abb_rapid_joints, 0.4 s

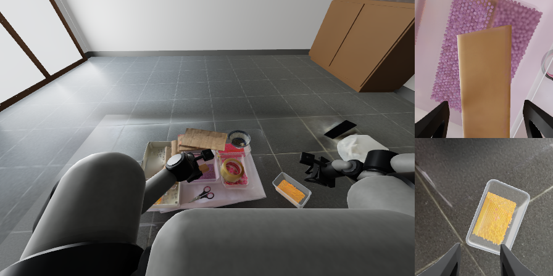R joints 20 117 -7 -126 42 7 -18, 377 -360 291, 28 24 -93, 87 -46 15, 33. L joints 7 46 -33 -140 -41 68 -59, 409 125 276, 24 -20 -95, -89 -43 -14, 61. Torso joints 131. Base. Camera 64 59 853, 69 1 -72, 1 -100 -1
T_ROB_R: MoveAbsJ [20.5,117.4,-7.4,-126.5,41.7,6.9,-18.4], vmax, fine, tool0;
T_ROB_R: g_MoveTo 33.1;
T_ROB_L: MoveAbsJ [7.0,45.9,-32.5,-139.7,-41.1,67.8,-59.2], vmax, fine, tool0;
T_ROB_L: g_MoveTo 60.7;
Set_torso [131.1];
Set_base [0.0,0.0,0.0];

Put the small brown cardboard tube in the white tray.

T_ROB_R: g_MoveTo 34.2;
T_ROB_L: MoveAbsJ [7.0,45.8,-32.4,-139.2,-39.3,67.1,-57.2], vmax, fine, tool0;
T_ROB_L: g_MoveTo 45.7;
